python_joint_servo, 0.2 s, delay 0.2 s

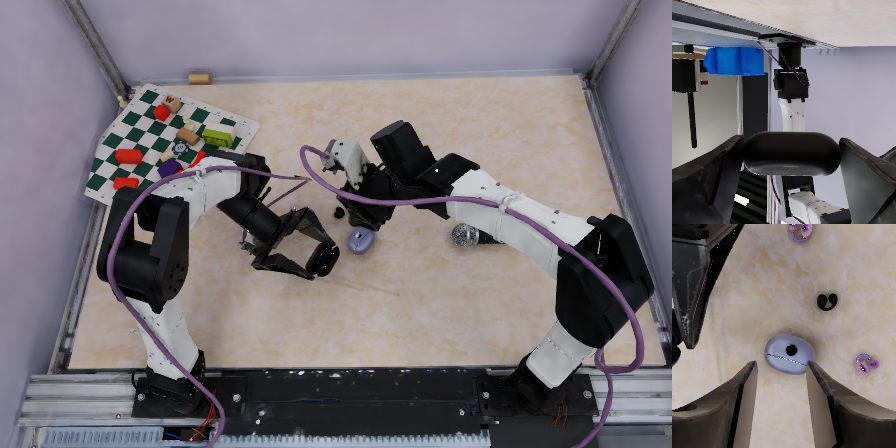R joints 40 94 74 -28 -19 -21, 304 2 143, 25 66 -71, 93 -37 -2, 36. L joints -17 107 70 -69 52 -70, 221 76 121, -42 -70 -58, 87 -49 -3, 69. Camera -156 10 960, 47 3 -88, 0 -100 -4
right.servo_j([0.691, 1.643, 1.290, -0.483, -0.337, -0.367])
right.gripper.move(0.036)
left.servo_j([-0.299, 1.874, 1.224, -1.211, 0.913, -1.227])
left.gripper.move(0.069)

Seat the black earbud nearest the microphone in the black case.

right.servo_j([0.630, 1.844, 1.331, -0.319, -0.457, -0.462])
right.gripper.move(0.037)
left.gripper.move(0.028)
